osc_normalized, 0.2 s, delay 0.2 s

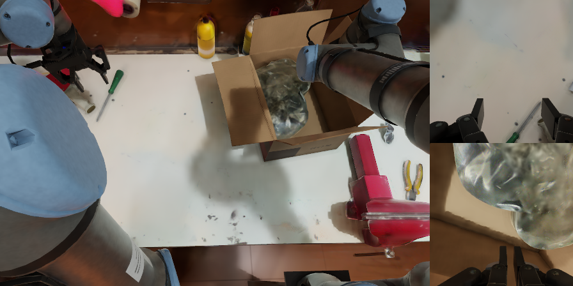R 632 -363 217, 20 2 -98, 84 52 18, 9. L 551 314 299, -10 -13 -99, -33 94 -9, 63. Camera 72 8 908, 44 -3 -90, -2 -100 2

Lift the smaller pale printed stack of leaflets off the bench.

[-0.055, 0.077, 0.150, -0.033, 0.081, 0.345, -0.22, -0.035, 0.323, -0.039, -0.043, 0.072, 0.333, -0.75]
